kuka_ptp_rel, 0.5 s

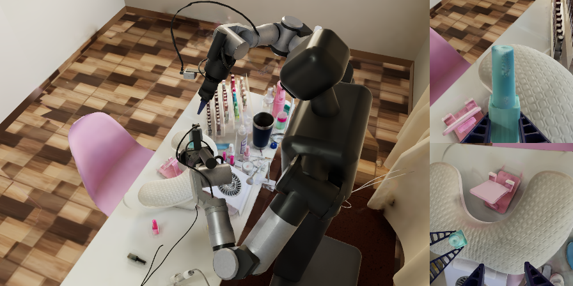R joints -85 -62 50 -103 -91 78 -38, 442 -78 311, 32 36 -87, 22 -93 -30, 36. L joints -25 47 -25 -127 46 50 90, 424 31 213, 56 -67 -49, -79 -60 -10, 24. Camera 12 745 1217, 26 -59 -76, -91 -41 0

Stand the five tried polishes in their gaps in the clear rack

R: PTP_REL {A1 -0.06, A2 -0.03, A3 0.08, A4 0.00, A5 -0.04, A6 -0.05, A7 0.03}
R: GRIP(36.2)
L: PTP_REL {A1 -4.18, A2 -13.85, A3 -2.56, A4 9.63, A5 -6.50, A6 -4.68, A7 -0.73}
L: GRIP(0.0)
